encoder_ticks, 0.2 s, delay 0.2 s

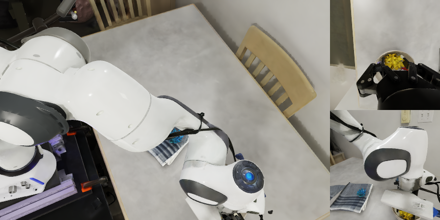R joints -31 37 -7 -105 6 140 -51, 506 -392 68, -3 1 -100, -13 99 1, 68. Camera 290 -465 931, 22 47 -85, 91 -42 0
1698,2466,1966,856,2117,3643,1473,68

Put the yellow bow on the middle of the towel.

1698,2477,1970,856,2121,3672,1473,68
